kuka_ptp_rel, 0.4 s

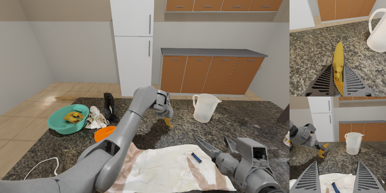R joints -144 5 8 -167 5 -25 7, 208 -256 190, 92 0 -39, 0 -100 -2, 119. L joints 42 -12 26 -89 -39 76 37, 482 -123 75, 57 -29 -77, -37 -92 7, 30. Base. Camera -115 23 612, 84 1 -54, 1 -100 0

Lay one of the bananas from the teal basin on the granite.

L: PTP_REL {A1 -10.11, A2 -6.30, A3 2.45, A4 23.49, A5 -5.01, A6 -4.04, A7 6.00}
L: GRIP(27.5)
